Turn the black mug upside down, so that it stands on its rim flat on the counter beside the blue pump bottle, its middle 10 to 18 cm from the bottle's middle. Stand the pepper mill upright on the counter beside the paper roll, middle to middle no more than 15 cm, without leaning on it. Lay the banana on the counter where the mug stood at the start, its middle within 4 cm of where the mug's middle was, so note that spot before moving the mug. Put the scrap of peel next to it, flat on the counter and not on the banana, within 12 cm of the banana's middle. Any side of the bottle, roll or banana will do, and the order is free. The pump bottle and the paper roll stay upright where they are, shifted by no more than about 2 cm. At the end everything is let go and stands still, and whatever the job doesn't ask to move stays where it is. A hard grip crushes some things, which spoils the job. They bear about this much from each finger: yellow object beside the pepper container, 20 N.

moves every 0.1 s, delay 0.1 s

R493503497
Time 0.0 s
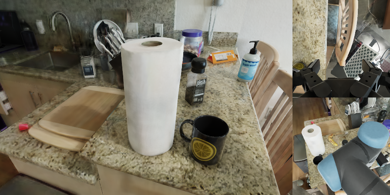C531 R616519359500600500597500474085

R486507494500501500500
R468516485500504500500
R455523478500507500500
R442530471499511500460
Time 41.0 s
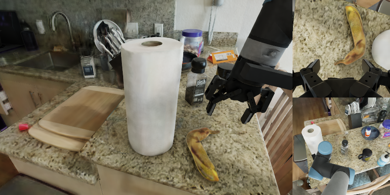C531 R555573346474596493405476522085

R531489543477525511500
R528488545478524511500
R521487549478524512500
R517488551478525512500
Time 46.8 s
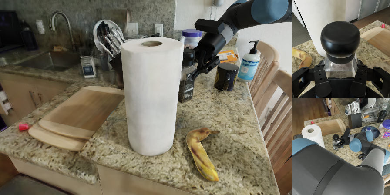C531 R525560380437558447436500577050

R474517477500484500490
R479523482499487500490
R489527490499492500490
R495527495499496500490
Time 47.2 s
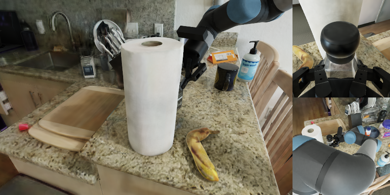C531 R519566374445557439425500567050

R499521499
R500515499
R500509499
R501506499
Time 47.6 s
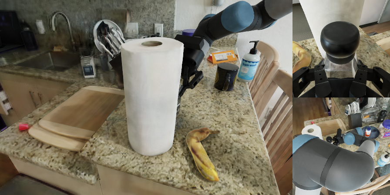C531 R518571374446557439425500566050

R501505499499500500527
R501505499499500500527
R501505499499500500527
R501505499499500499520
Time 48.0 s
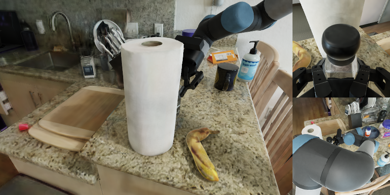C531 R518571374446557438425500566069

R501504500500500499507
R500502500
hold
hold
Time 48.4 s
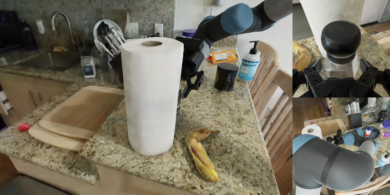C531 R519572374446558438425500566077

hold
R504496505
R509492510
R516484524505497498500
R520478536511495496500
